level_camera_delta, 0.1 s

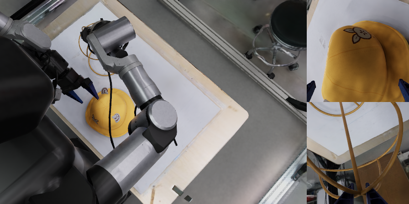R -204 874 505, -31 83 46, -94 -19 -29, 16. L -252 1036 292, 54 64 -55, -76 65 2, 103. Camera 1168, 1 96 26, 100 -1 0

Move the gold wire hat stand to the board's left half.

R478500505501500501484 L500500500500500500501
